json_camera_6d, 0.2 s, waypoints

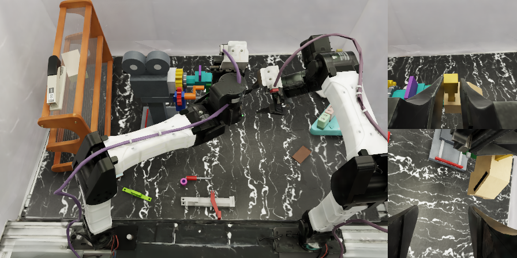R 175 -85 809, -82 19 53, -14 -98 13, 66. L 83 -170 787, 2 -85 52, 100 1 -1, 18. Camera 921, -4 -52 -85
{"right": {"position": [0.175, -0.085, 0.809], "rotation": [-0.548, -0.031, -0.836, -0.144, -0.981, 0.131], "gripper": 0.066}, "left": {"position": [0.083, -0.170, 0.787], "rotation": [0.001, -0.522, -0.853, 1.000, 0.013, -0.007], "gripper": 0.018}}

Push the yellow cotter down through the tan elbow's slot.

{"right": {"position": [0.175, -0.085, 0.809], "rotation": [-0.548, -0.031, -0.836, -0.144, -0.981, 0.131], "gripper": 0.067}, "left": {"position": [0.082, -0.159, 0.807], "rotation": [0.030, -0.540, -0.841, 0.999, 0.029, 0.017], "gripper": 0.000}}
